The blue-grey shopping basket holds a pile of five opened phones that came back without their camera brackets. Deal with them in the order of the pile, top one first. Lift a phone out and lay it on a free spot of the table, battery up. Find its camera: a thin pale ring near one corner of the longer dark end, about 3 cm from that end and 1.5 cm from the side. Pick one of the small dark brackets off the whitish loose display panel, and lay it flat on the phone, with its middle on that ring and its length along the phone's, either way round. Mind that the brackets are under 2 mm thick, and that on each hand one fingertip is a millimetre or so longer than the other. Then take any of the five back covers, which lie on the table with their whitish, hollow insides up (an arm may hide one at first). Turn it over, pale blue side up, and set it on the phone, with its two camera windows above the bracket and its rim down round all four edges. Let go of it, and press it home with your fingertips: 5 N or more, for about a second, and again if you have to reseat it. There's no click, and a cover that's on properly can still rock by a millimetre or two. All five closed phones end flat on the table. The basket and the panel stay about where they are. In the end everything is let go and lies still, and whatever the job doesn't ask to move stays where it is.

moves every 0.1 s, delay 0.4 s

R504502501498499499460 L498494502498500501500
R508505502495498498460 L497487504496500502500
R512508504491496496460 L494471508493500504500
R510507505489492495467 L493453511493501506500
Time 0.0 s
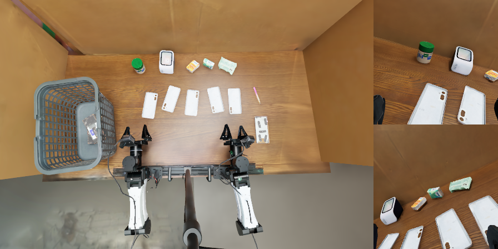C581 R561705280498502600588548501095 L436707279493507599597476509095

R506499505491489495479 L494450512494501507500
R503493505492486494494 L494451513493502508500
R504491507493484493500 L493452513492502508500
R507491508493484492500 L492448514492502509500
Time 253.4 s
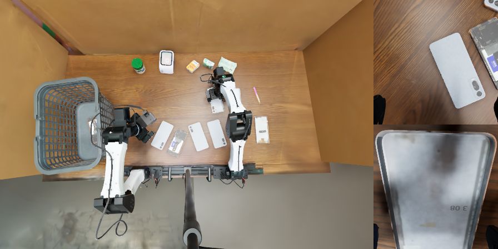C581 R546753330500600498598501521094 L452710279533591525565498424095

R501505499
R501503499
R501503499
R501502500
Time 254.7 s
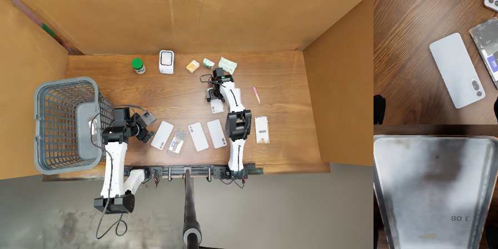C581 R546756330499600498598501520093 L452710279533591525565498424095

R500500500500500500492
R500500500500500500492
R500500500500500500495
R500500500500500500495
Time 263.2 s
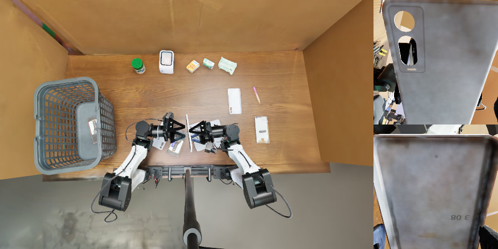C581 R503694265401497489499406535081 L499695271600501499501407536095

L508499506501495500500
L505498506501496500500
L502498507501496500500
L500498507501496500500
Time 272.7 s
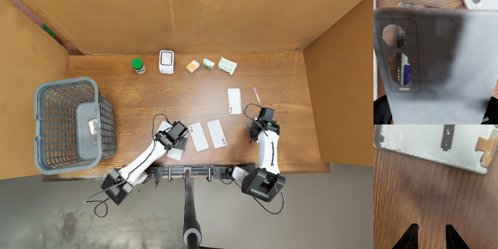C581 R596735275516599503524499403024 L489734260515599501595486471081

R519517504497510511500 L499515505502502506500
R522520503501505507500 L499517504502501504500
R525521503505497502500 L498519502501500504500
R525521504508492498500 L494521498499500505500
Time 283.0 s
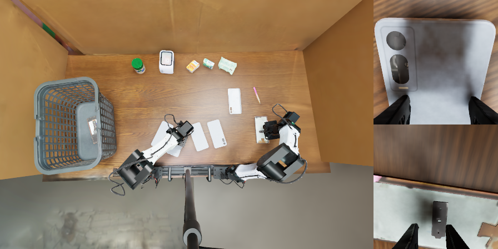C581 R621750278502600507515507401024 L489753265500600502593500463051

L494510496498500503500
L493510495498500502500
L493510496498500502500
L493510495498500503500
L493510495498500503500
L493510495498500502500
L493510495498500502500
L493510495498500503500
L493510495498500503500
L493510495498500502500
L493510495498500502500
L497498499501500499500
L501486503505500495500
L505474507509500492500
L508465510512500489500
L503471504506500494500
L496481497499500500500
L487478495495499505540
L483468500495498506540
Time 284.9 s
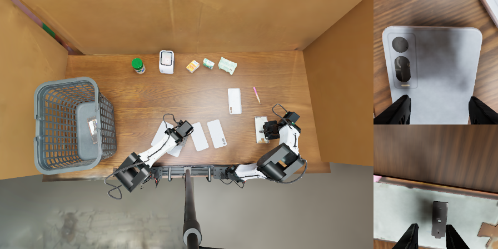C581 R621750278502600507515507401024 L490748267505600507593497463051

L476459511500497504523
L470454519506496501505
L462450526511495500500
L457448529514495500500
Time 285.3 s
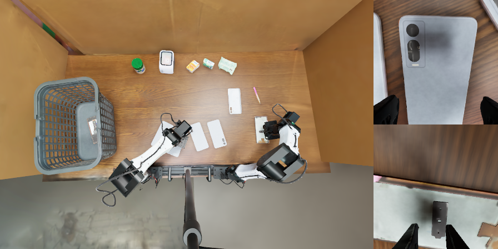C581 R621750278502600507515507401024 L487742264502600503593499464081

L453449531516496501500
L451449530516496502500
L450449529515497503500
L450449529515497504500
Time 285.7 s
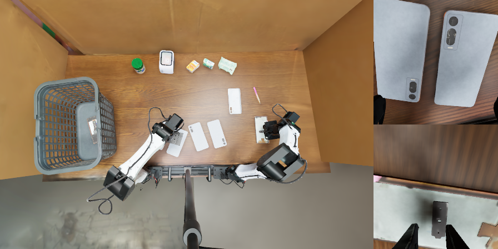C581 R621750278502600507515507401024 L476728269499600503596501471094

L449449528515497504500
L449449526515497505500
L449448525514497505500
L449448524514497505500
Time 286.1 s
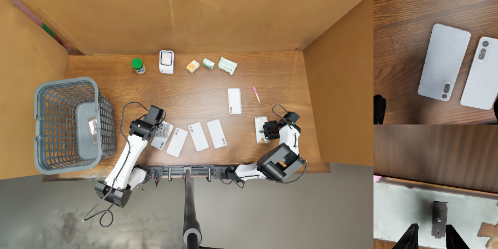C581 R621750278502600507515507401024 L460713278499599516598504481094

L449450523513497504500
L451456522510497504500
L452462518508496503500
L452465515508496503500
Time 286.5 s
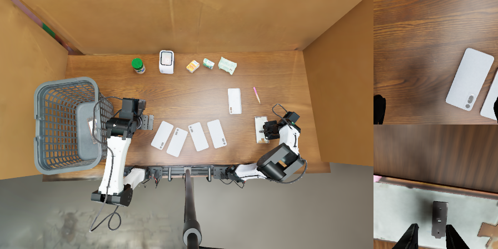C581 R621750278502600507515507401024 L443696288495595530599508490094

L455472508506496503500
L459478503505496503500
L465483500503497502500
L465487497502496502500
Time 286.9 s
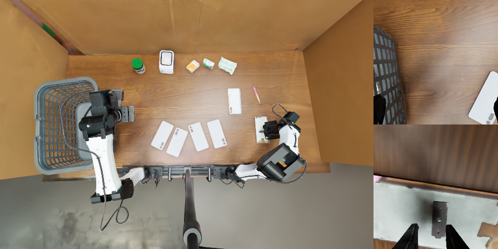C581 R621750278502600507515507401024 L425681295488591540599513501094

L464489494502495502500
L463491492501495502500
L462493489501495503500
L462495488500495503500
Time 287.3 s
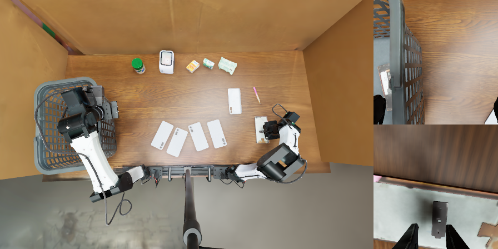C581 R621750278502600507515507401024 L410674296482588544598515509094

L461496487500494503500
L473497492500496502500
L473498491500496502500
L469498489500495503500
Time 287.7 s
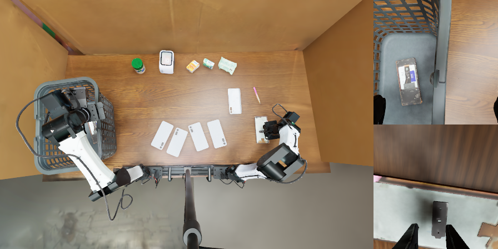C581 R621750278502600507515507401024 L396672292477588542597517518094

L462498485499493503500
L472498491500496502500
L473504491499496502500
L470508490498496501500
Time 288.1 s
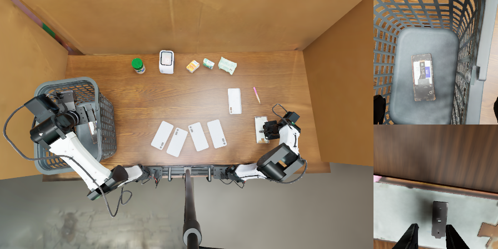C581 R621750278502600507515507401024 L385672288472588539595519525094

L470509490498495501500
L472519492497496499500
L474524493496496499500
L481524493496497498500
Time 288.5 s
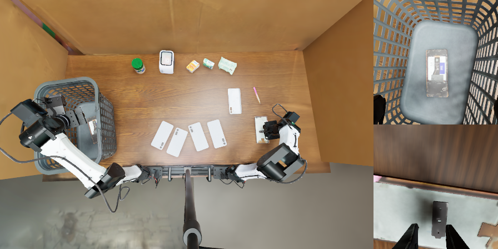C581 R621750278502600507515507401024 L375673284468588535592521532094

L487536494494498495500
L490543495493499493500
L492545495492499493500
L495548496492499492500
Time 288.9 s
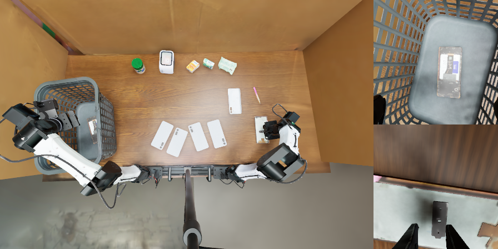C581 R621750278502600507515507401024 L365678281466589531590522537094

L498548497492499492500
L499550496492499492500
L499539497493499494500
L499540496493499493500
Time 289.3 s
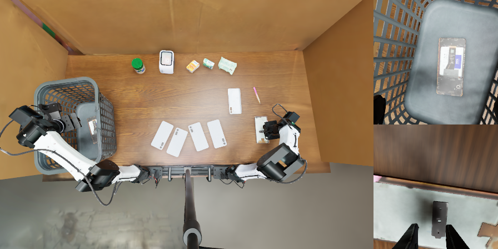C581 R621750278502600507515507401024 L362690280472593525591518537094

L499541496493499494500
L499549495492499492500
L500541495493499493500
L500541495493499493500
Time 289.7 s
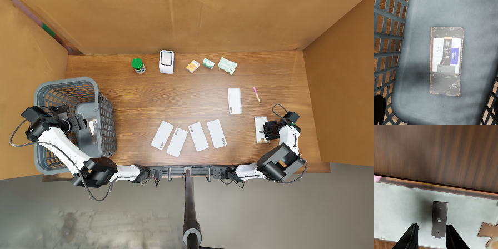C581 R621750278502600507515507401024 L362703280479596519593513536094

L500542495493500494500
L501547495492500493500
L502541494492500493500
L501535494493500494500
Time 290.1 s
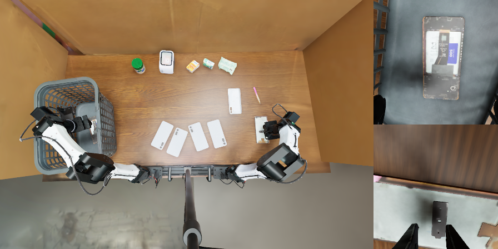C581 R621750278502600507515507401024 L362715280487598513593508535094

L500530494494500496500
L500528494495499496500
L501526493495499496500
L501523494495499497500
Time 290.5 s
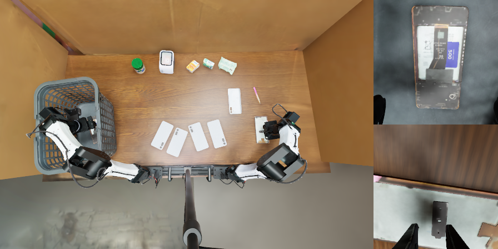C581 R621750278502600507515507401024 L362727280494600508594503535094

L502521494495500497500
L502519494496500498500
L501518494496500498500
L502517494496500498500
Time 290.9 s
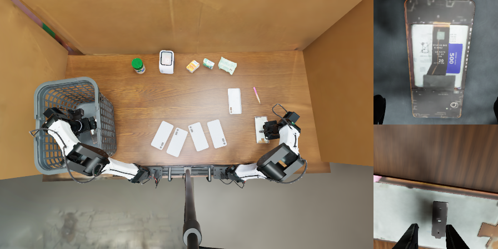C581 R621750278502600507515507401024 L361733280498600504594500535094

L502518494496500498500
L501515495496500498500
L502512494496500498500
L501510494497500499500
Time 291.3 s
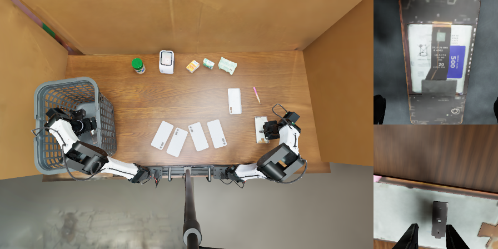C581 R621750278502600507515507401024 L362737280500600503594499535094

L501507495
L501506495
L501506495
L501506495
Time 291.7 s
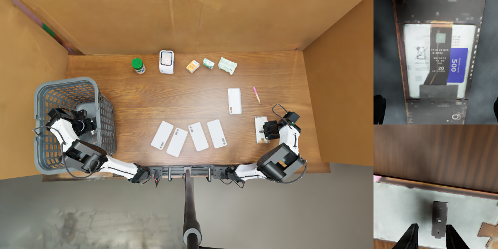C581 R621750278502600507515507401024 L362739280502600502594498535094

L501505496
L500504498
L500502499
hold
hold
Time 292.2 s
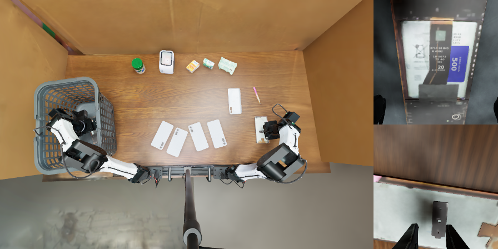C581 R621750278502600507515507401024 L362740279502600500594498535094

hold
hold
L500501500
hold
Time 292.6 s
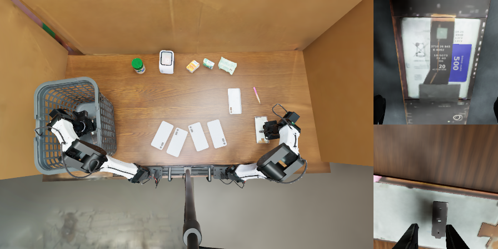C581 R621750278502600507515507401024 L362741279502600500594498535094

L500503501
L500505501
L500508501
L501510501
L501510501
L501510500
L501508501
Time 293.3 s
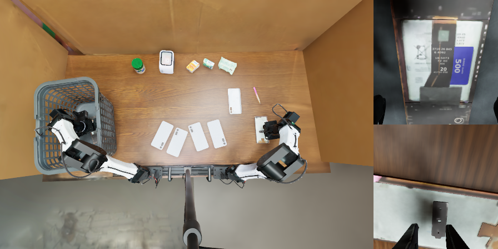C581 R621750278502600507515507401024 L362742279502600500594499535094

L501508501
L501508501
L502508500
L502506500
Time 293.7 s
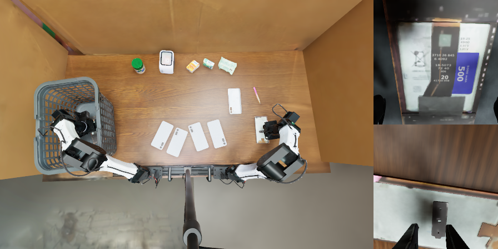C581 R621750278502600507515507401024 L362745279502600500594498535094

L501503500
hold
hold
hold
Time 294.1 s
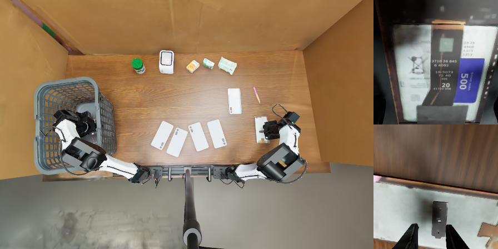C581 R621750278502600507515507401024 L362748279502600500594498535094

L500500501500500500494
L500500501500500500494
L500500501500500500487
L500500501500500500487
L501500501500500500487
L501500501500500500487
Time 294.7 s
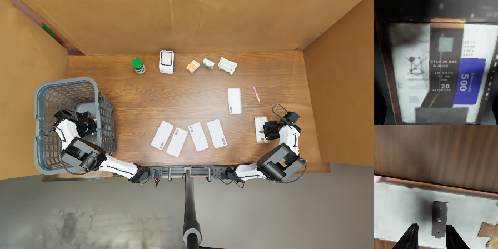C581 R621750278502600507515507401024 L362748279502600500594498535091

L501500502500500500487
L501500501500500500494
L500499501500500500494
L500500501500500500494
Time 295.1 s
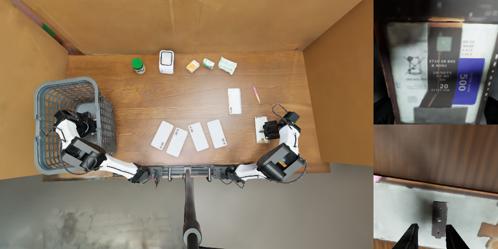C581 R621750278502600507515507401024 L362748278502600499594499535076

L500500501500500500504
hold
hold
L498488502502500503500
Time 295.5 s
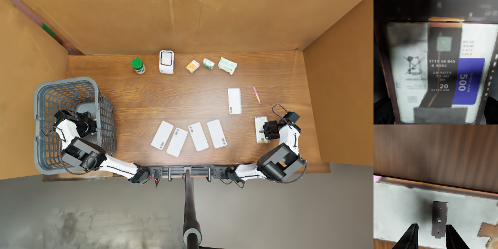C581 R621750278502600507515507401024 L362748278502600499594499535076

L495477504504500505500
L497463502503500504500
L499449501502500502500
L496446504503500504500
L487439511509500511500
L489434510511500514500
L492427507512500515500
L492435508511500514500
L492435508512500514500
